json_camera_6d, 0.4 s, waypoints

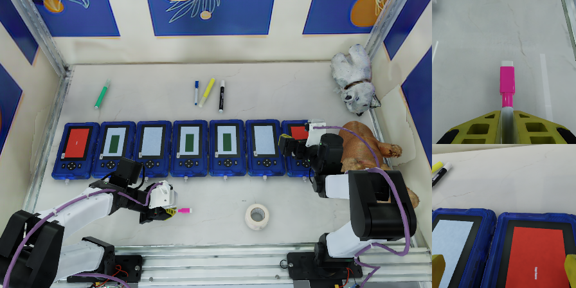R 264 -26 1042, -23 -55 80, 97 -9 22, 93. L -127 194 959, 74 34 58, 4 84 -54, 8. Camera 970, -1 -50 -87
{"right": {"position": [0.264, -0.026, 1.042], "rotation": [0.051, -0.829, -0.557, 0.971, -0.088, 0.220], "gripper": 0.093}, "left": {"position": [-0.127, 0.194, 0.959], "rotation": [0.670, -0.423, -0.610, 0.041, 0.842, -0.539], "gripper": 0.008}}

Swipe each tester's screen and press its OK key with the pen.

{"right": {"position": [0.264, -0.026, 1.042], "rotation": [0.051, -0.829, -0.557, 0.971, -0.088, 0.220], "gripper": 0.093}, "left": {"position": [-0.226, 0.121, 0.938], "rotation": [0.593, -0.756, -0.278, 0.565, 0.636, -0.526], "gripper": 0.000}}
